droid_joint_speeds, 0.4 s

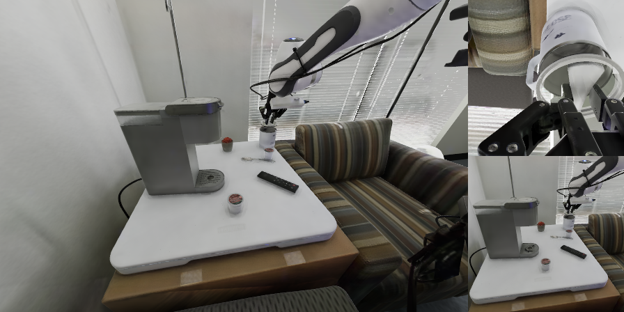R joints -6 64 -13 -62 5 147 19, 834 -222 140, 32 -21 -92, 54 84 -1, 25. Camera 393 409 375, 65 -57 -50, -67 -75 -2

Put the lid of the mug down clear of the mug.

[0.15, -0.34, 0.00, -0.64, -0.03, 0.30, -0.02, 1.00]
